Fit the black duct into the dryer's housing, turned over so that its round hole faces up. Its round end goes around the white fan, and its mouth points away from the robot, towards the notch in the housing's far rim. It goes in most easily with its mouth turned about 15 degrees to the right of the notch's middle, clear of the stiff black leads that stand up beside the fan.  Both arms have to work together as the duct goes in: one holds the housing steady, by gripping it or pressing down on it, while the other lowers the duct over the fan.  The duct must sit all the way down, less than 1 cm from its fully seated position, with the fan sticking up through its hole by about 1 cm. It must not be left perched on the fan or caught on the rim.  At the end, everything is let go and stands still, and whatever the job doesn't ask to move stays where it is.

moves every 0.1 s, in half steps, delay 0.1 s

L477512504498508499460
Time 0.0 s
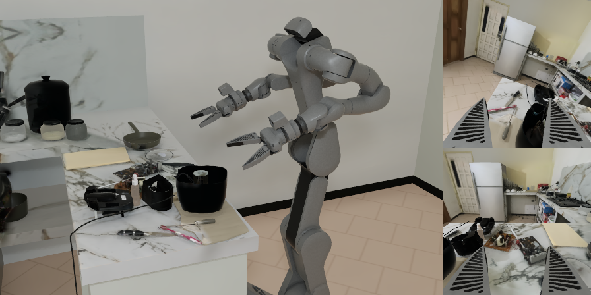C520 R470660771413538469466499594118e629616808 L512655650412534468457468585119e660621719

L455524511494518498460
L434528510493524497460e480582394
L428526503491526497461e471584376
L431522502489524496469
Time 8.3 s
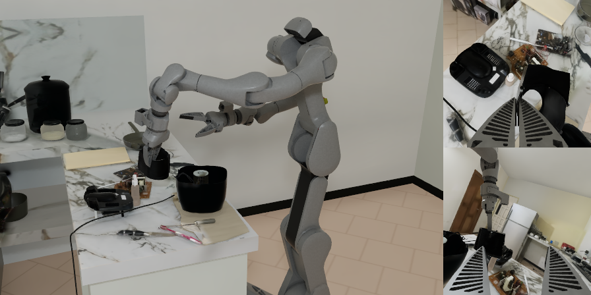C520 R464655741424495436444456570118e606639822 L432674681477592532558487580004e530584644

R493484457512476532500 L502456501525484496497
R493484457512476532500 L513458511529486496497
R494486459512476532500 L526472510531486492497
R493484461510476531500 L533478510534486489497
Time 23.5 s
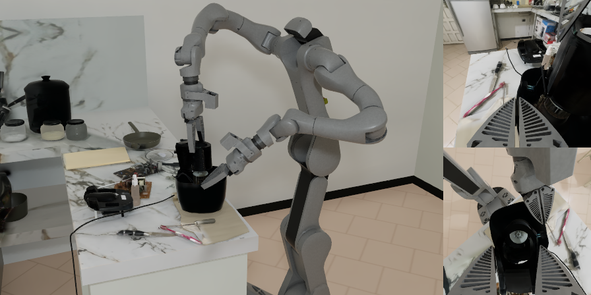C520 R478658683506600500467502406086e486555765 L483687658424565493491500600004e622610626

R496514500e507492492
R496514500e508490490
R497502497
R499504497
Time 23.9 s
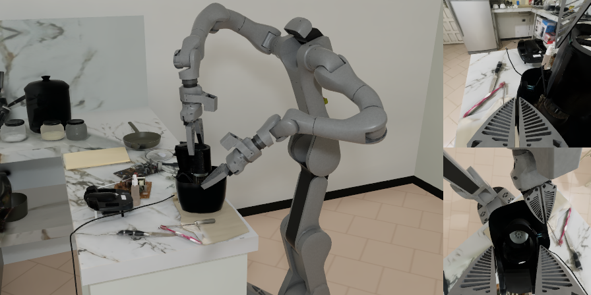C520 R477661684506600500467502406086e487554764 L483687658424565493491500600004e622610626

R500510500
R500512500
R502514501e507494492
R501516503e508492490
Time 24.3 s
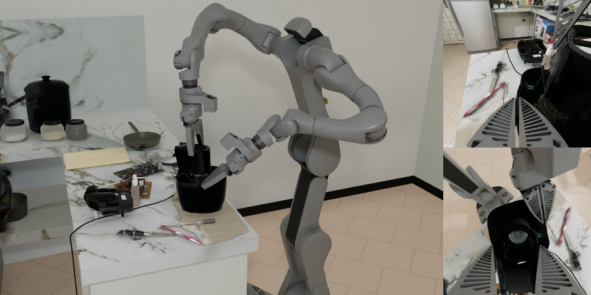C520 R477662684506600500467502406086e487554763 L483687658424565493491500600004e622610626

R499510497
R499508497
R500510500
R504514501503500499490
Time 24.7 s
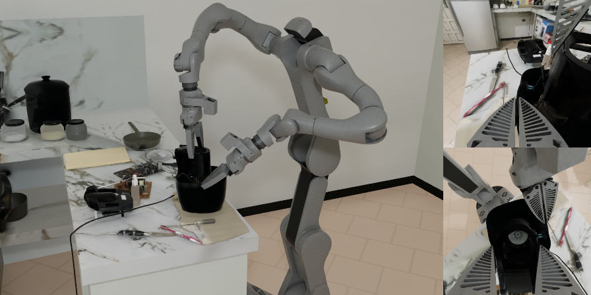C520 R477664683506600500467501406085e488553762 L483687658424565493491500600004e622610626

R504516501
R503516503504500500490
R502516505504500500490e506506483
R503516503505500498490e508506484
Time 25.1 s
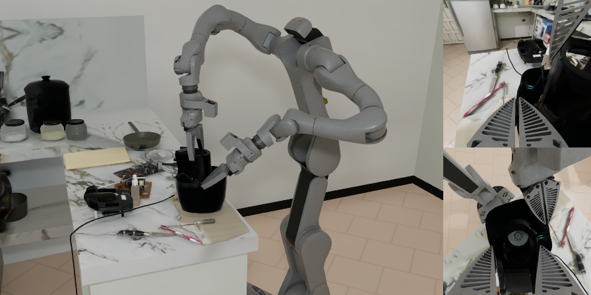C520 R477666684506600501467503406085e488555761 L483687658424565493491500600004e622610626

R504510500
R503510499
R503514503
R502516501
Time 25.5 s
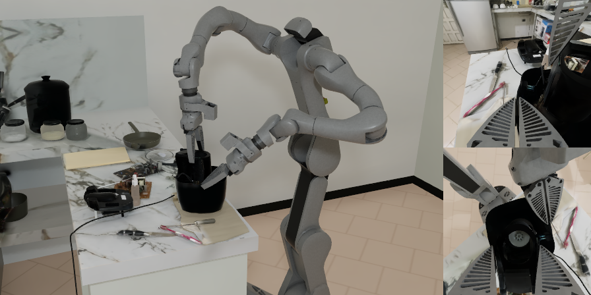C520 R477669684507600503467505406085e489556759 L483687658424565493491500600004e622610626

R502516501
R502516501
R500514500
R500516500
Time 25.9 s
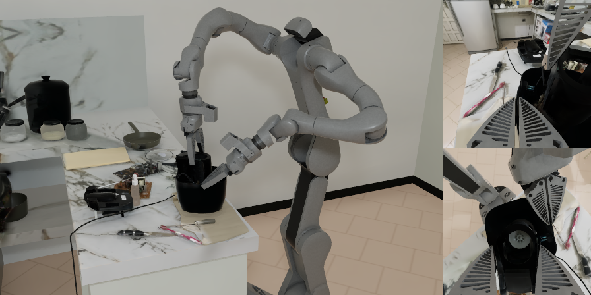C520 R478670684507600503467505406085e489557759 L483687658424565493491500600004e622610626

R497516501
R497516501
R496516500
R496512500
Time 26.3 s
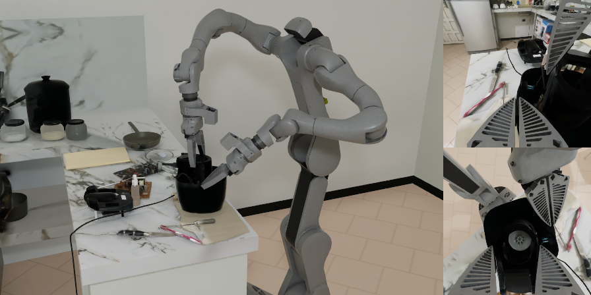C520 R478673684508600503467505406085e489558758 L483687658424565493491500600004e622610626

R496512500
R494514500
R493516502501498503490
R493516502
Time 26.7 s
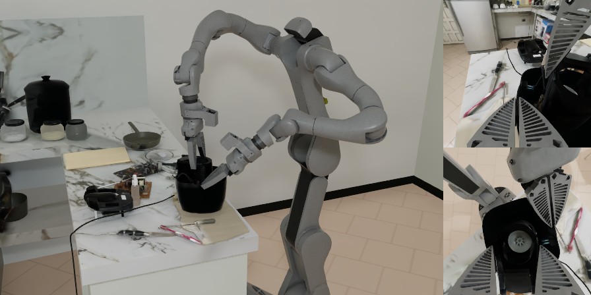C520 R479675684508600503467505406085e489559758 L483687658424565493491500600004e622610626

R491516501
R491516501
R489516500501496503490
R489516500
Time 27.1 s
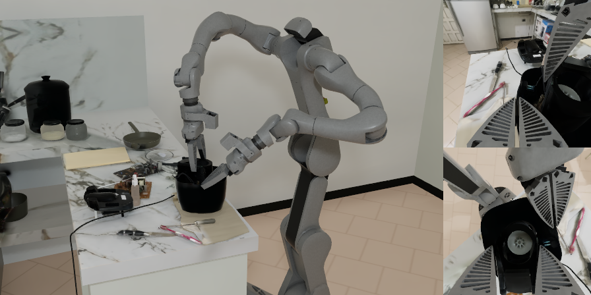C520 R479677683508600503467506406085e489561757 L483687658424565493491500600004e622610626

R490516503
R490516503
R491512501
R491512501
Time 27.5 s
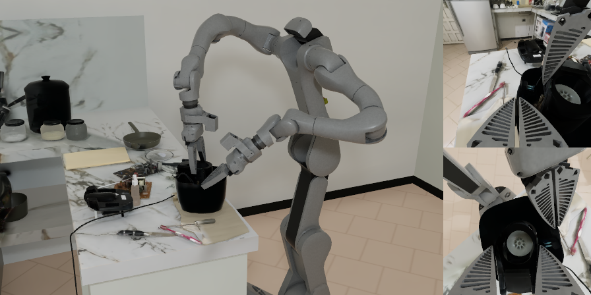C520 R479679683509600503468506406085e488563757 L483687658424565493491500600004e622610626

R489514500
R489516500
R489516500
R489516500
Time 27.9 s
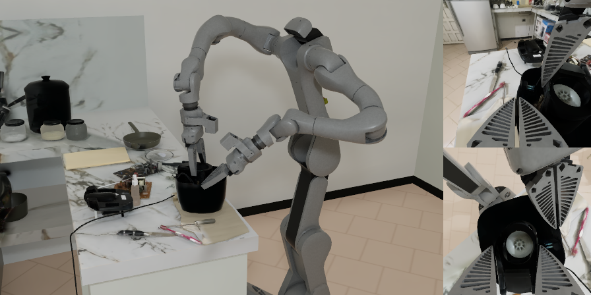C520 R479681683509600504468506406085e488564756 L483687658424565493491500600004e622610626

R489516500
R489516500
R489516500
R491516501
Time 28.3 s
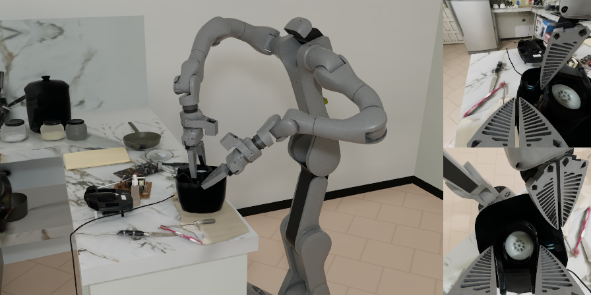C520 R479683683509600504467506406085e488566756 L483687658424565493491500600004e622610626

R492516499e496522500
R489514500e496522500
R491514501
R492512499
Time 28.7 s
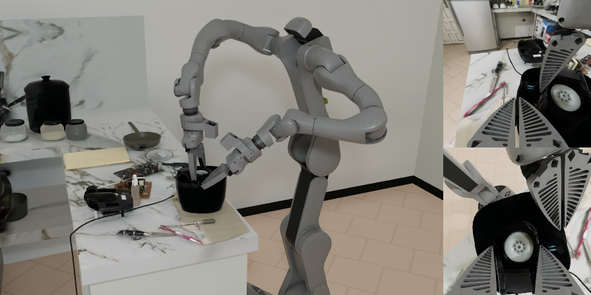C520 R479686683509600504468506405085e488568756 L483687658424565493491500600004e622610626

R490514498
R489510500
R489512500498492506490
R489514500493486506490
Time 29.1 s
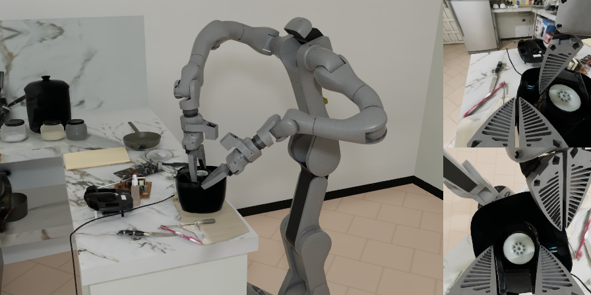C520 R479687683508600504469506405085e488569756 L483687658424565493491500600004e622610626

R492510499494486504490
R489508500497494503490
R500500500500500500490
R500500500
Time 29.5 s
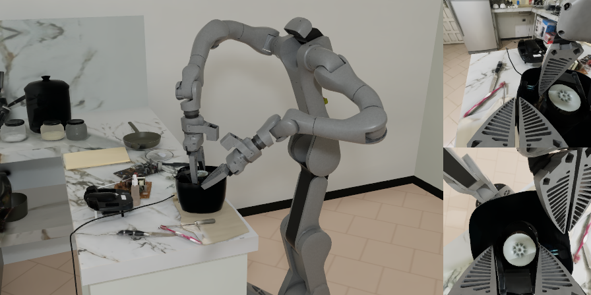C520 R479689683507600501474503404085e487569757 L484687658425565493491501600004e622610626

hold
hold
hold
R499502497500500500514
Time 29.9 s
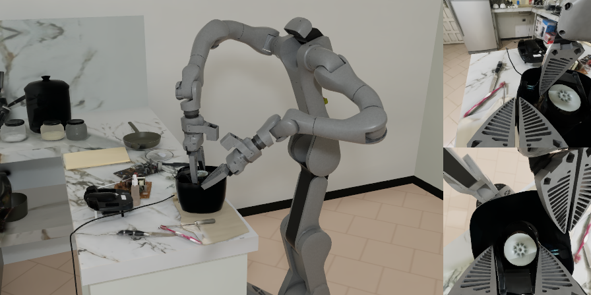C520 R479689684507600502473504404085e487569757 L484687658425565493491501600004e622610626

R499502497500500500513
R498502499499498502512
hold
hold
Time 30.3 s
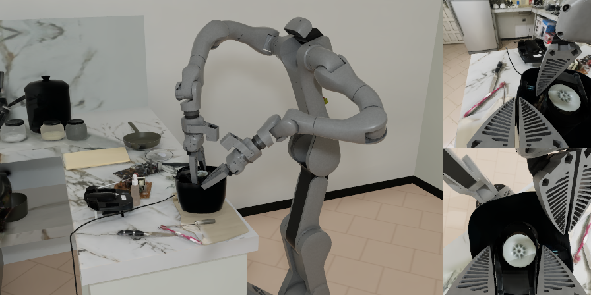C520 R479689683508600501473503404095e487569757 L484687658425565493491501600004e622610626

R493498502
R494498500
R496484500
R496472499
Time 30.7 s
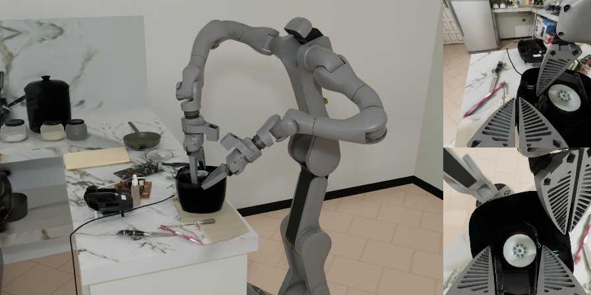C520 R479689683507600501474503404095e487568758 L484687658425565493491501600004e622610626

R496452500 L499500502500500500525
R498438499 L499500502500500500525
R499430497 L498492499500500500519
R503428497 L499486497
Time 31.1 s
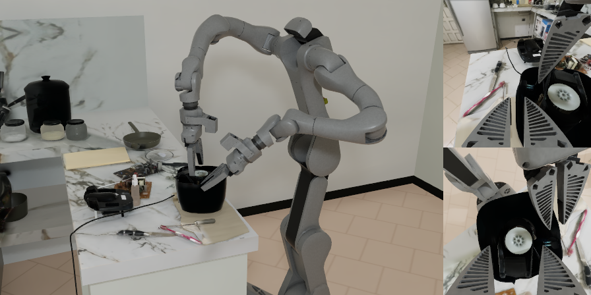C520 R476679683505600502474503403095e487563759 L484688658425566494492500600025e622610626

R505434498 L506460496
R506442496 L517440500
R510466497 L522456504
R510486497 L521480506
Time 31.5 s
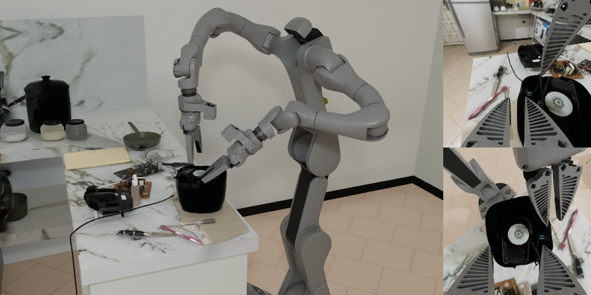C520 R475668683505600502474503403095e488558760 L485678658424565493491500600027e624607625

R511498498 L518488503
R513500499 L513488500
R513500499 L510490502
R509500499 L508490501
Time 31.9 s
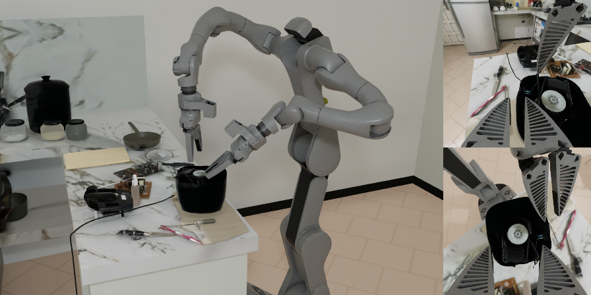C520 R476667683506600502474503403095e488557760 L488675658425565494492500600027e627606626

R506500500 L507492498
Re506488496 L507492498
Re507488494 L506492500
R496498499 L506494500
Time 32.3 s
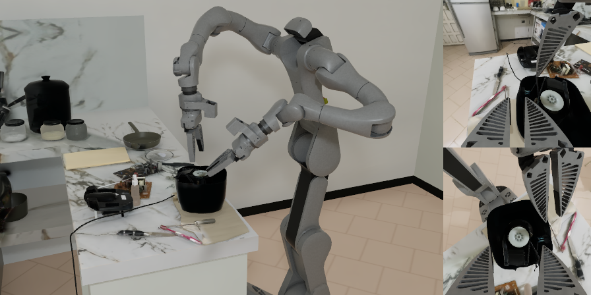C520 R477667683507600502474503404095e488556760 L489673658425565494492500600027e629605627

L503496499
hold
hold
hold
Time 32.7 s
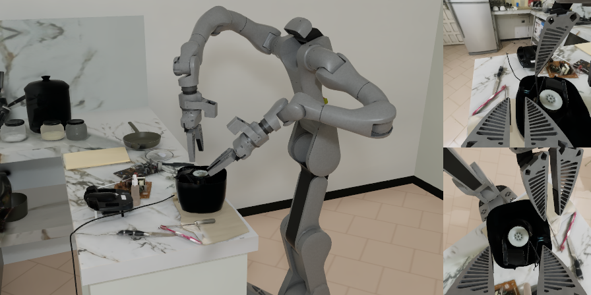C520 R477666683507600502474503403095e489555760 L490673659425566494492500600027e629605627

hold
hold
hold
hold
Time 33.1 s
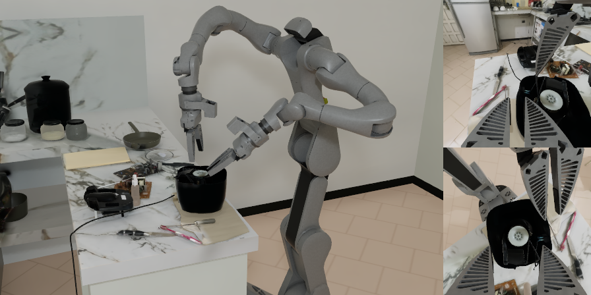C520 R477666683507600502474503403095e489555760 L490673658425565493492500600027e629605627

hold
hold
hold
hold
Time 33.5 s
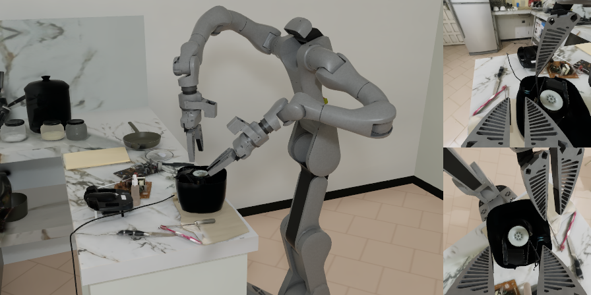C520 R477666683507600502474503403095e489555760 L490673658425565493492500600027e629605627

hold
hold
hold
hold
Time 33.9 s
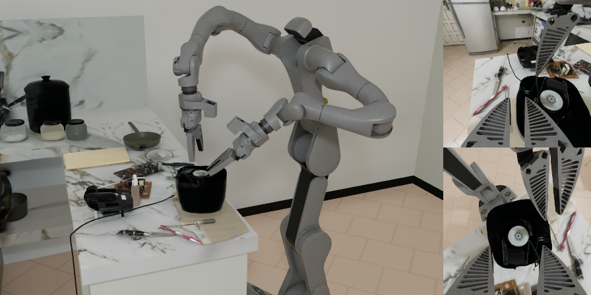C520 R477666683507600502474503403095e489555760 L490673658425565493492500600027e629605627

hold
hold
hold
hold
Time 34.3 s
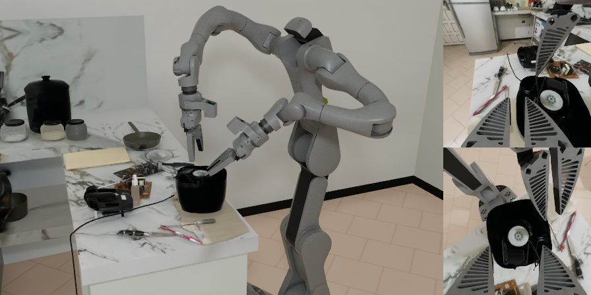C520 R477666683507600502474503403095e489555760 L490673658425565493492500600027e629605627

done
